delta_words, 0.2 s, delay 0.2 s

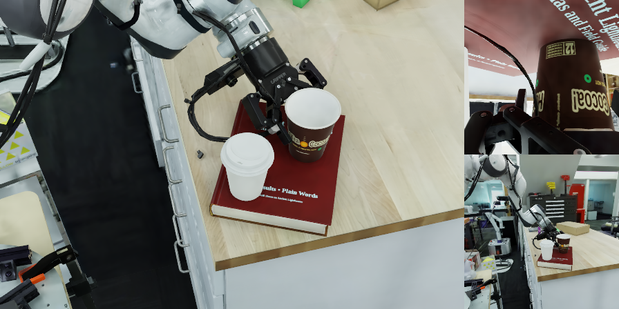R 129 782 682, 55 54 -64, 76 0 65, 88. Camera 871, 0 78 63, 100 0 0

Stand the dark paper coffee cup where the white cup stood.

R right 2 up 8 near 4 tipaway 0 close 6
